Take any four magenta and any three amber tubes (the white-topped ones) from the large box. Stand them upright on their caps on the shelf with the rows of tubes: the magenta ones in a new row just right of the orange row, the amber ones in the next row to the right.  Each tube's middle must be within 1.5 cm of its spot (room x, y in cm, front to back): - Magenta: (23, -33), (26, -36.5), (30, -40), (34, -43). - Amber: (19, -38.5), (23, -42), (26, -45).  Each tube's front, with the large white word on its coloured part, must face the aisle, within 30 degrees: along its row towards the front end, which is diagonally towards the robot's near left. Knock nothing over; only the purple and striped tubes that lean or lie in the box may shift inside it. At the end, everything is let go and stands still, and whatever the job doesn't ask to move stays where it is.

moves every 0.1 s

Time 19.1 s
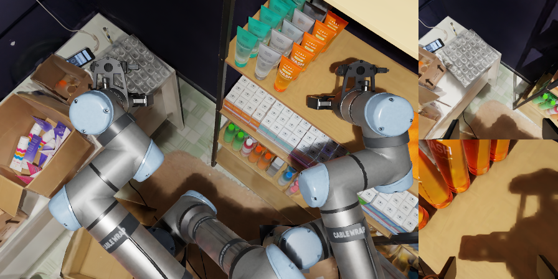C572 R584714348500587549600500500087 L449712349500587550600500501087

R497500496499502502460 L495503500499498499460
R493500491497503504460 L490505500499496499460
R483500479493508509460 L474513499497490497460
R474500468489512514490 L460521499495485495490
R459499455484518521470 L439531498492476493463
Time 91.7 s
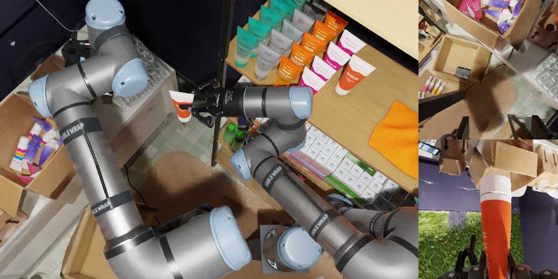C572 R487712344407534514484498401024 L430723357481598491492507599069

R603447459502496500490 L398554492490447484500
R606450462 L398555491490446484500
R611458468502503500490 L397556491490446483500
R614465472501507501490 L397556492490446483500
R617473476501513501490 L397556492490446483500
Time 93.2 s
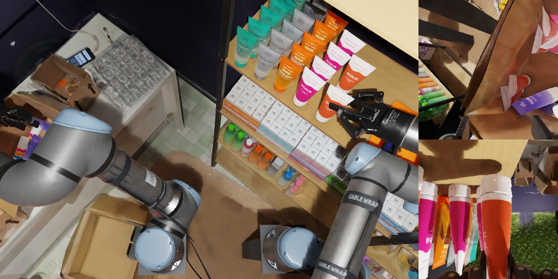C572 R580696341427535558439503421024 L355783352549586488413549505069

R538503535502513498490 L503600496499495498500
R525502523501509499490 L508592497499497499500
R515501514501505499490 L510584497
R508501507 L509567498
R504500503 L507551498
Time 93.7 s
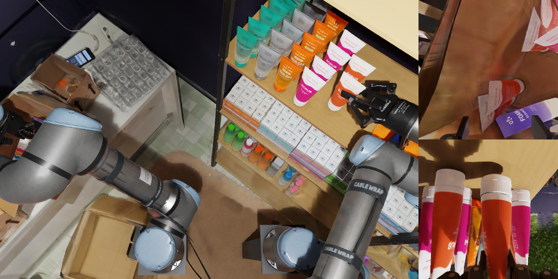C572 R588697348433536565432505427024 L356810351550586489414550501069

R502500501 L505533499
L503520500
L502511500
L502506500
L501504500
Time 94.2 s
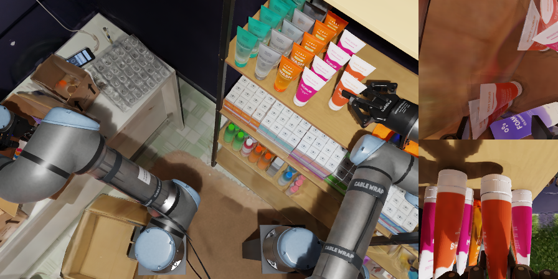C572 R588697348433536565432505427024 L357816351550586489414550501069

L501502501
L501502501
hold
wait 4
R500502503 L504504500501502499500
R499504507 L508510500502504499500
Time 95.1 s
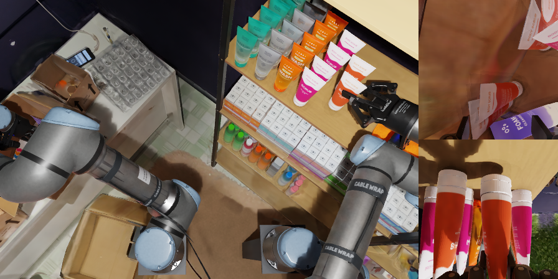C572 R588697348433536565432505427024 L357817351550586489414551501069

R499507510 L514519500502506499500
R499511512500501499490 L520527500503507499500
R499512510 L520529499502506499500
R499512507 L519529498501504499500
R499509505500500500514 L516526497
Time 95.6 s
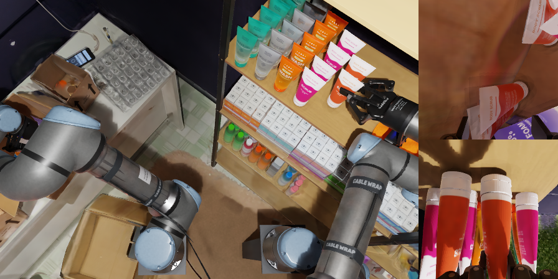C572 R588699351434536566431506427024 L362824351551585488415552507069

R500507503500500500511 L514523497
R500505502500500500511 L510516498500501502460
R500504501500500500511 L506511499500501505460
R503502498500500500511 L503506502499501512460
R505501495 L500502504498502517490
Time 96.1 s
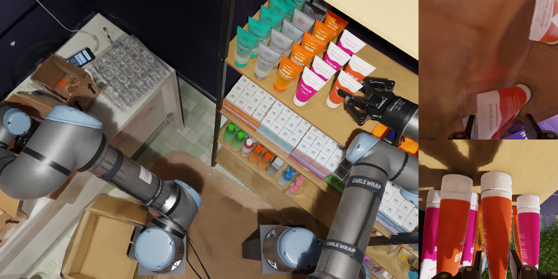C572 R588700351434536566432506427034 L365829351547587487413548508049

R513499487 L498500506497502522460
R519496480 L497499507496502525460
R525492473 L497499506497502522471
R529491469 L497499505497501519471
R514491462498497499513 L498498503498501513482
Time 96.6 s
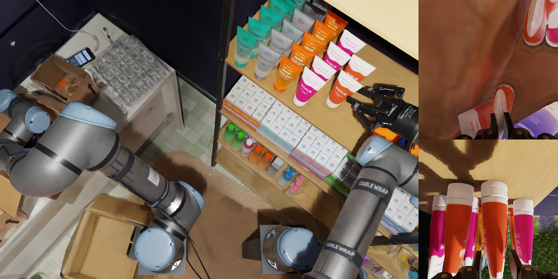C572 R594699345433536565432506427034 L364829352527595483405528509010

R498491456497494498513 L499498502499501508490
R473492448494490497513 L498493500500500505490
R454492442492487495513 L497487499500500503490
R438493440491484494506 L495475498
R428494439491482494500 L494466497
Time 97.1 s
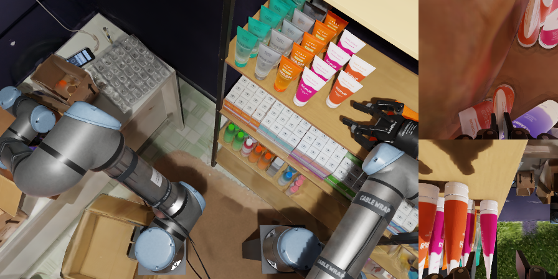C572 R586697330428542556440503420048 L364827353521596482403523509010

R418494451492480495500 L493454496
R412495464494478496500 L492445496
R408495485496476498500 L494435496
R407497502498475500500 L495427497
R406498514500476502500 L497420497500501500491
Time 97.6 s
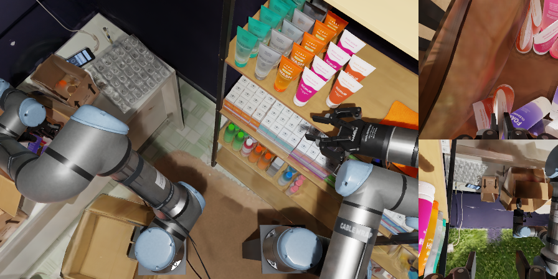C572 R559695322419547535460500408048 L362811352521596482403523509010

R405499521501476503500 L498415498500502500491
R403502524501479505500 L498405498501509500491
R403505525501481506500 L499397498502515500491
R402510524501484508500 L499388498503522500491
R402513522501487509500 L500381498503527500491
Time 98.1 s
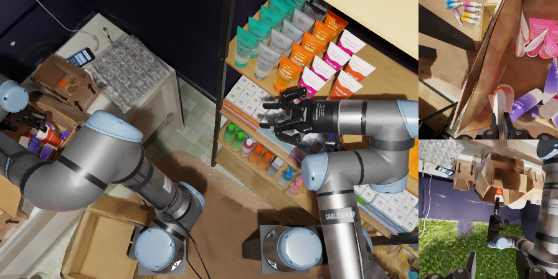C572 R531696330411543518481500402048 L362783352520596481405523519010

R403519523501491509500 L509379499504532501491
R405523523501494508500 L517379499504536501491
R407528526501498507500 L541392500505540501491
R410532528500501506500 L563404501505543501491
R412536532500504504500 L584423502505545500491
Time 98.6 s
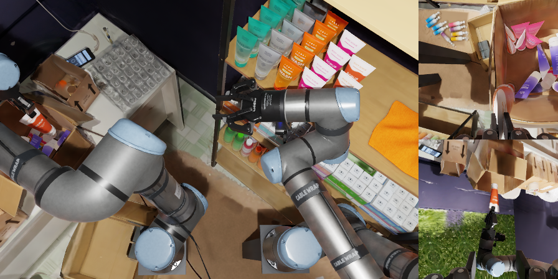C572 R503703338408536513486501401048 L370749352512597480419521554010

R415539534500507503500 L599439502505545500491
R420540534500508501500 L609451502505545500491
R425539534500509501500 L614458502505545500491
R435534530500508500500 L617461502505545501491
R444530526500507500500 L618463502505545501491
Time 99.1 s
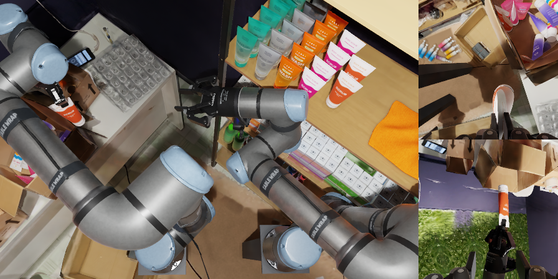C572 R480714348408534520479500402048 L401734353502598482452517586010

R458523520500505500500 L618463502505545501491
R469516515500504500500 L618464502505545500491
R480510510 L616464502505544500491
R488506506 L615465502505544500491
R494503503 L603468501504539500491
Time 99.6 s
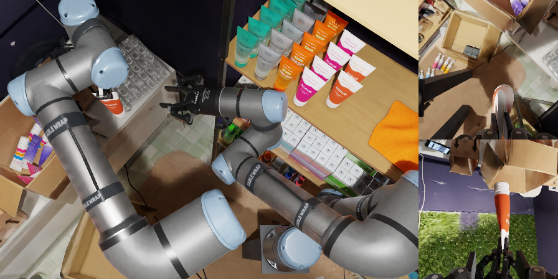C572 R471719352409535524475500403048 L436723355495599488496512599010

R497501502 L593472501504535500491
R498500501 L571477500503527500491
L554482500502521500491
L534488499502513500491
L520492499501508500491
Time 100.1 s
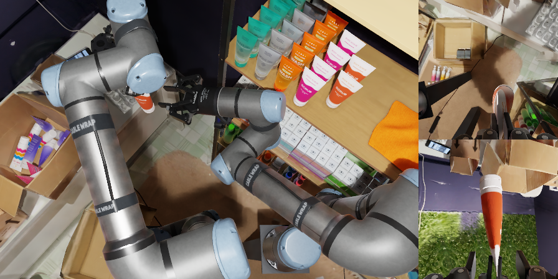C572 R470719353409535524475500403048 L457717355492599492523509597010

L511495499501504500491
L505497499
L503498499
L501498499
hold
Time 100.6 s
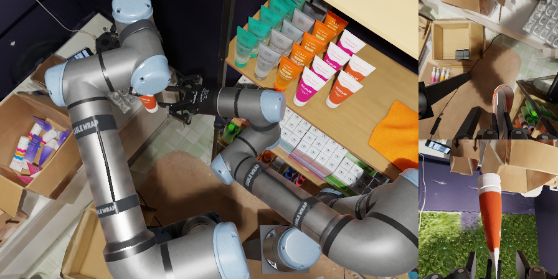C572 R470719353409534524475500403048 L459716355492599493525508596010

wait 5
R497503501
R493506502502499499500
R484511505504499497500
R475516508506498496500
R468518510505499496500
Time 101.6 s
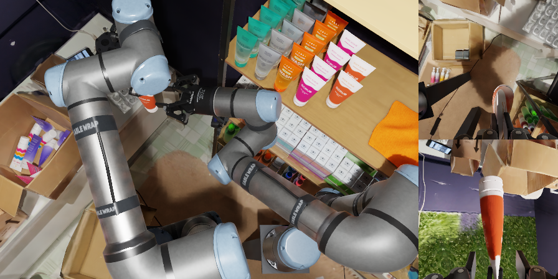C572 R467721354410536524475503403048 L459716355492599493526508596010

R464518510504499497500
R467516509
R472513507
R480509505501500500460
R486506504500500500460
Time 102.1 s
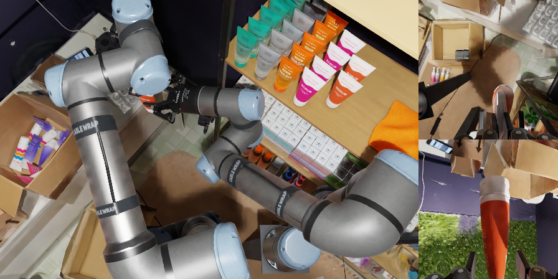C572 R458726356410537524476506403048 L459716355492599493526508596010

R492503502500500500460
R495501502
R497501501500500500462
R498500501500500500473
R499500500500500500473 L500500500500500500514
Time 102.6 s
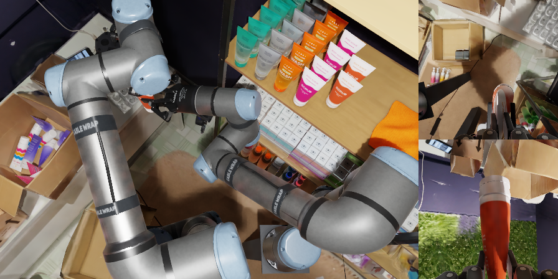C572 R457726357410537524476506403026 L459716355492599493525508596010

R499500500500500500473 L500500500500500500514
R505500499 L496499501500500500540
R511500497 L491498503500500500540
R527498492 L477494506500500500540
R542496488 L465491509500500500540
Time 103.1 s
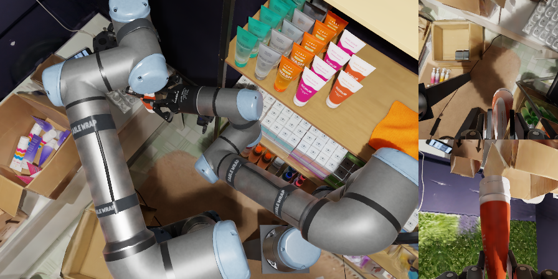C572 R459726356410537524476506403026 L457715356492599493525508596043

R559483479499497501490 L446487514500500500540
R572470471498495501490 L430483518500500500539
R582457464497493502490 L418480520500500500532
R589448459497492502490 L411479522500500500525
R593444456496491503490 L416480520500500500513
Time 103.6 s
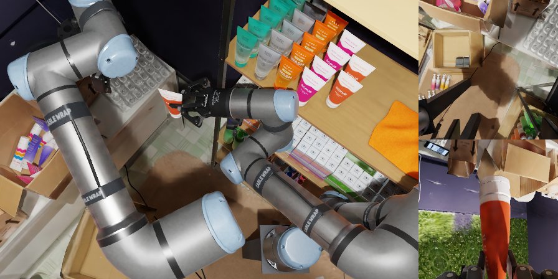C572 R480717348409536519481504402026 L436710361492599494525508596087

R596442455496492503490 L424482518
R600446458497494503490 L440486514
R603449461498496502490 L455489510
R608456467499501502490 L471493506
R612462471499505501490 L483496504
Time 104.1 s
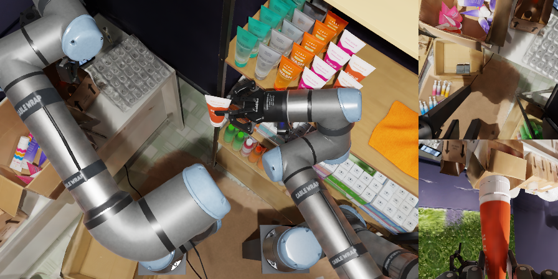C572 R510702336407535513487500401026 L419706365492600494525508596088

R615471475499511501490 L491498502
R617477478500515501490 L495499501
R618485480500521501490 L498500500
R618491481500526501490
R615496490501531501490
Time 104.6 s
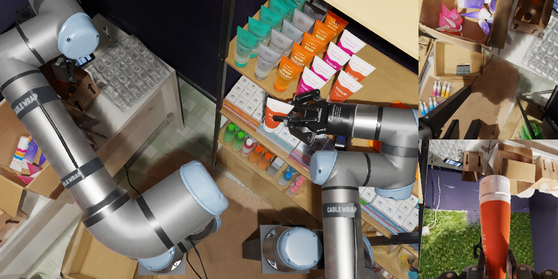C572 R546696331411535528470500405026 L418706366492599494525508596088

R611500499501535501490
R597502513501535501490
R583503525500535501490
R562503527500529501490
R545504526500523500490
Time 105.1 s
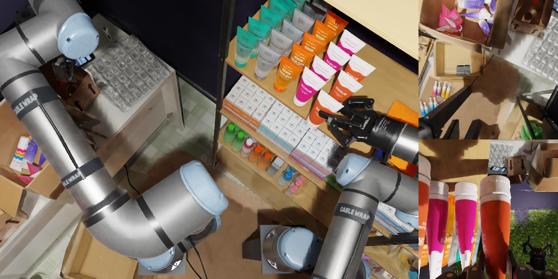C572 R573696335425534557440500420026 L418706366492599494525508596088

R528503518500515500490
R517502511500509500490
R509501506500505500490
R505501503
R502501501
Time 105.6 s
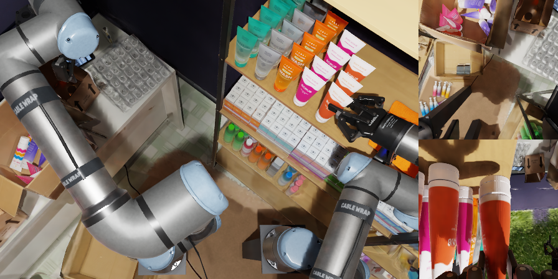C572 R579696339431534564432500427026 L418706366492599493525508596088

hold
hold
hold
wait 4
R499502503
R499504506
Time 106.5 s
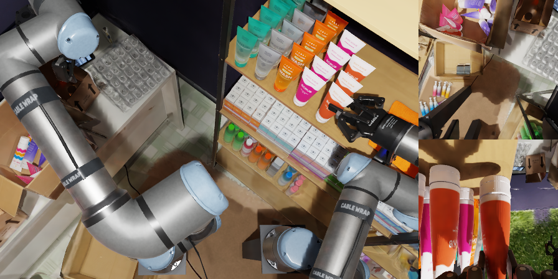C572 R579697339432534565431500427026 L418706366492599494525508596088

R498507509
R498510512500499499490
R498510510
R499510507
R499507505500500499514
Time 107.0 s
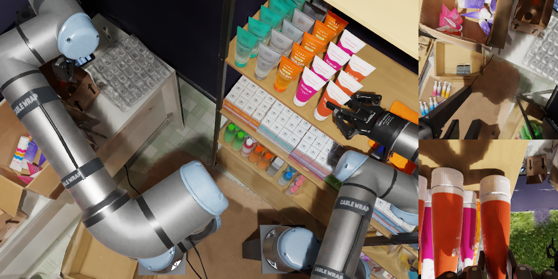C572 R579699341432535564432501427026 L418706366492599494525508596088

R499505503500500500511
R500503502500500500511
R500502501500500500511
R503501498500500500511
R506500494
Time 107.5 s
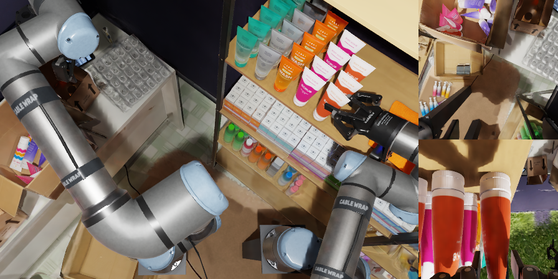C572 R579700341432535564432501427037 L418706366492599494525508596088

R515497485
R522494477
R530489471
R534487467
R539483474500500500540
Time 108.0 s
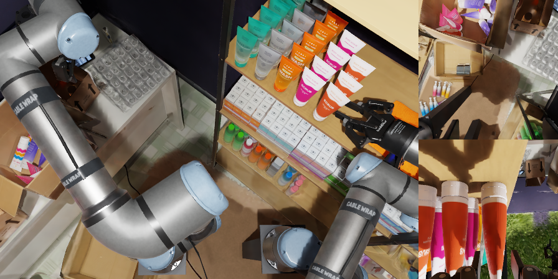C572 R586699335432535564432501427037 L418706366492599494525508596088

R541479482500500500540
R536480490500500500540
R531482496500500500540
R521487498501500500540
R513491500501500500524
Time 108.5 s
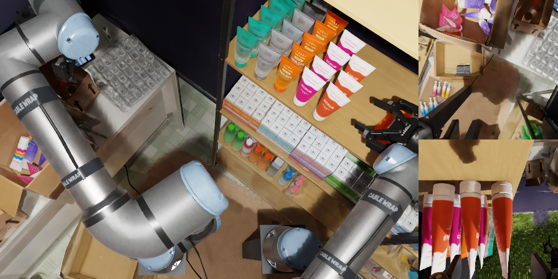C572 R595694332432535564432501427077 L418706366492599494525508596088

R507495500501500500510
R504497500500500500510
R502498500500500500505
R501499500
R501499501
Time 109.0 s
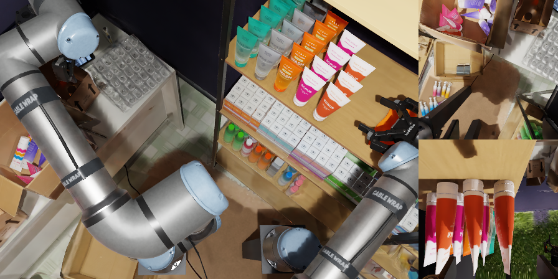C572 R597693331432535564432501427087 L418706366492599494525508596088

hold
hold
hold
hold
hold
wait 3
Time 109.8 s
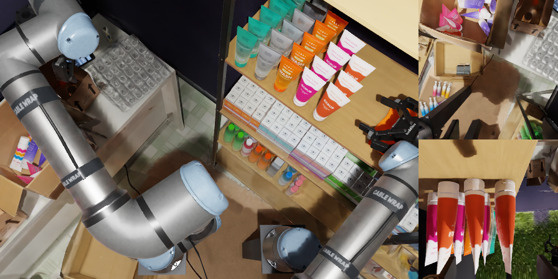C572 R597693332432535564432501427087 L418706366492599494525508596088

hold
hold
hold
hold
hold
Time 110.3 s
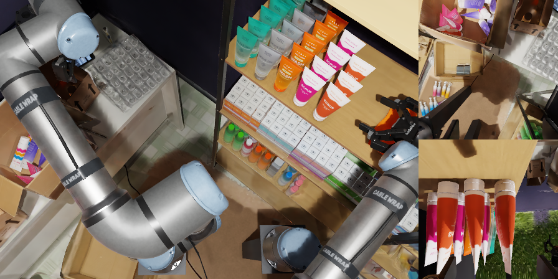C572 R597693332432535564432501427087 L418706366492599494525508596088

hold
hold
hold
hold
hold
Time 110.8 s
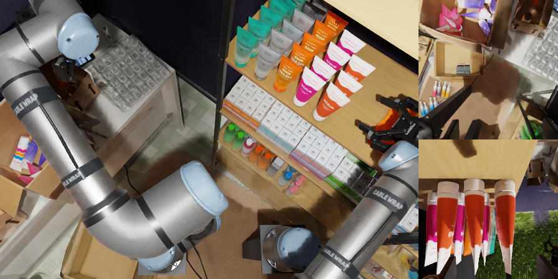C572 R597693332432535564432501427087 L418706366492599494525508596088

done
